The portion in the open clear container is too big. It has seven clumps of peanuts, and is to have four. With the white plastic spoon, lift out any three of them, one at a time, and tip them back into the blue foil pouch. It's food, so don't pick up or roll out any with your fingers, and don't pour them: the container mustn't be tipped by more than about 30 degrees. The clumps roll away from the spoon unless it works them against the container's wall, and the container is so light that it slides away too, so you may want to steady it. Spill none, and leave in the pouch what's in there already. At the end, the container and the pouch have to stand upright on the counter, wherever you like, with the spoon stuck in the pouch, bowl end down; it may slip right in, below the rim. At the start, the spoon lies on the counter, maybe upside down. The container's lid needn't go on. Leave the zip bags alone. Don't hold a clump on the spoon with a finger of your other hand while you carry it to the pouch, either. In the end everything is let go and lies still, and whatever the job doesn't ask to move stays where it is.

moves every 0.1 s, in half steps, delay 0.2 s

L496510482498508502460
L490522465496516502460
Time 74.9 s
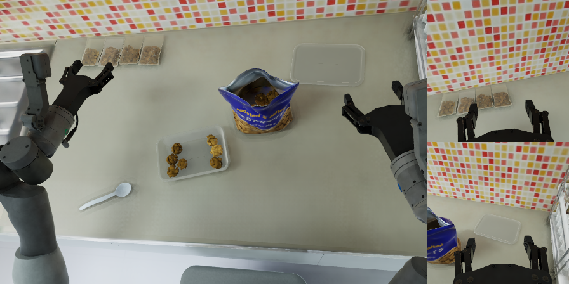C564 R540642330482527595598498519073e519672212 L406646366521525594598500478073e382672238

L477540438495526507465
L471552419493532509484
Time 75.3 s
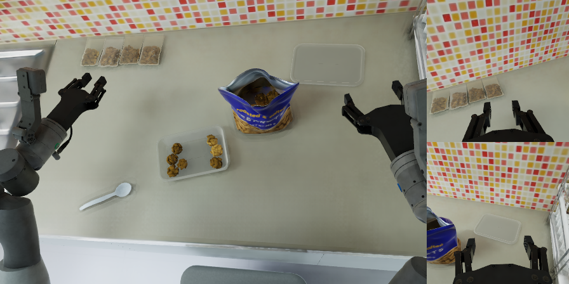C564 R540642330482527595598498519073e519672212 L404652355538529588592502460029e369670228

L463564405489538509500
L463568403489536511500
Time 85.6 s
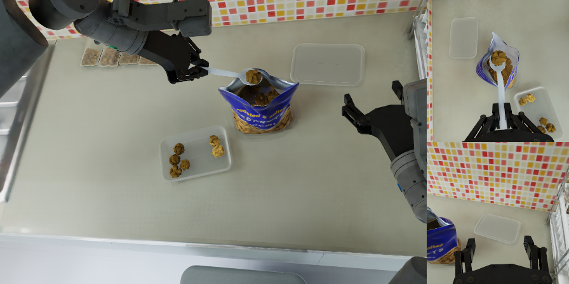C564 R540642330482527595598498519073e519672212 L472632343552585510492516402009e375587289

L506502497511508511493
L513506494521514522493
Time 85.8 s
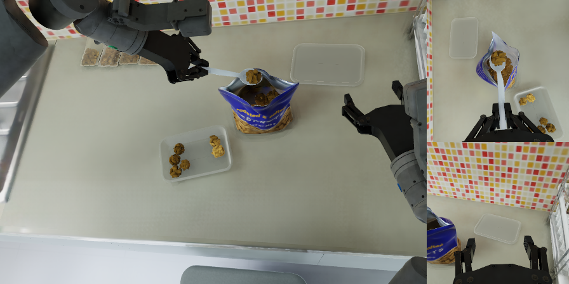C564 R540642330482527595598498519073e519672212 L472633343551585510492517402009e375586289

L517510494529520529493
L523510491534524532493
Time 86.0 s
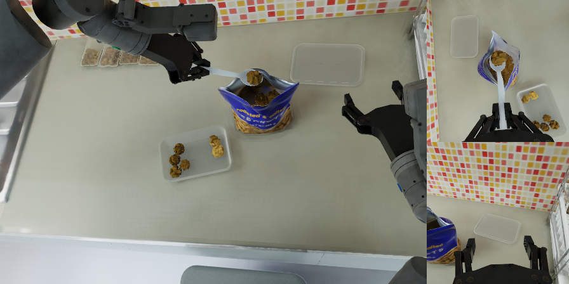C564 R540642330482527595598498519073e519672212 L473633343547587513488522403009e377584289

L521510492534524534493
L523508491536524536493
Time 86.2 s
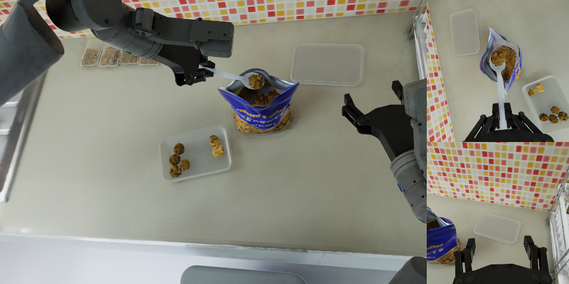C564 R540642330482527595598498519073e519672212 L475634343539590520478530407009e381581289

L523510491536526536493e559448483
L521510494534524534493e556454482
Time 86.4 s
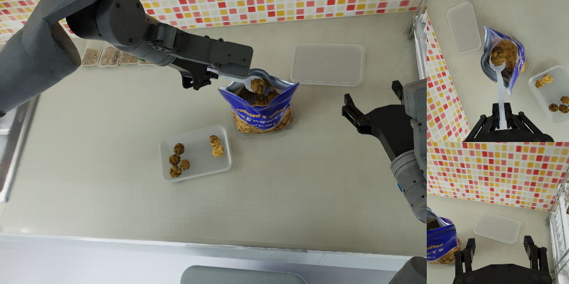C564 R540642330482527595598498519073e519672212 L477635342530591529466538414009e386576288

L516508496532520533493
L514506496523516524493
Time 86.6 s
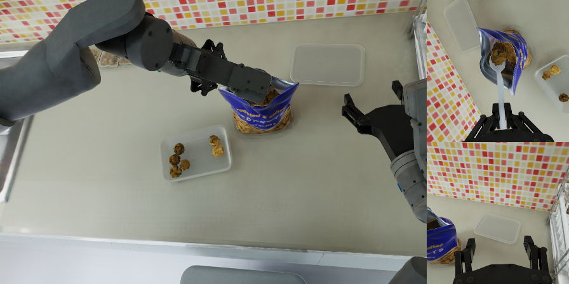C564 R540642330482527595598498519073e519672212 L480636342521590538454543423009e392572287

L510504497516510516493
L504502500509506509493
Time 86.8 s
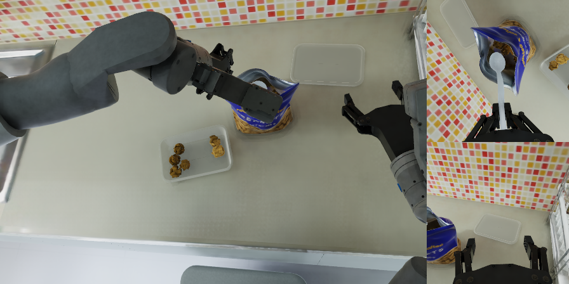C564 R540642330482527595598498519073e519672212 L481637341515588546444546431009e397569285

L502502498507504505493
hold
